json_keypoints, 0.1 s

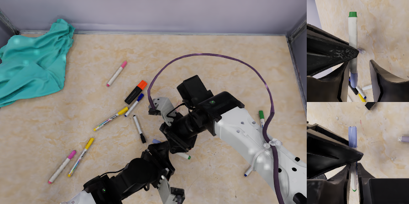R 270 -70 91, -18 57 -80, 82 -37 -44, 12. L 263 -48 78, 44 -74 -51, -55 23 -80, 32. Camera 163 -17 747, 36 1 -93, 1 -100 -1
{"right": {"points": [291.3, -138.2, 187.4, 256.8, -64.0, 98.2, 282.8, -75.6, 84.1]}, "left": {"points": [210.9, 40.4, 139.1, 248.8, -42.5, 56.8, 277.6, -54.4, 98.5]}}

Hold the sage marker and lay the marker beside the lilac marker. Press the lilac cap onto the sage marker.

{"right": {"points": [289.8, -143.7, 184.8, 260.0, -76.2, 89.7, 276.2, -84.1, 81.1]}, "left": {"points": [210.4, 52.6, 143.9, 255.1, -25.7, 60.5, 283.7, -37.1, 103.1]}}
